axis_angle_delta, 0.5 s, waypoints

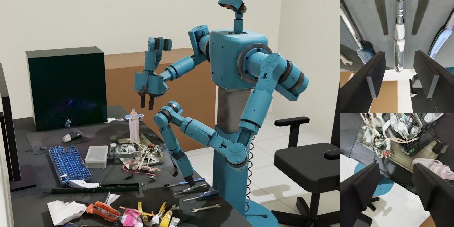R 424 -80 230, 12 8 -99, 58 -82 0, 41. L 382 359 54, -40 1 -92, 0 -100 -1, 36. Camera 939 1681 863, -32 -88 -34, -94 34 0

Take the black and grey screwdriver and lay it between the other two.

right position: 0.0 0.0 0.0; rotation: 0.09 0.07 -0.99 0.1; gripper: 4.1
left position: 2.2 -0.1 4.7; rotation: -0.13 -0.63 0.77 0.7; gripper: 3.7
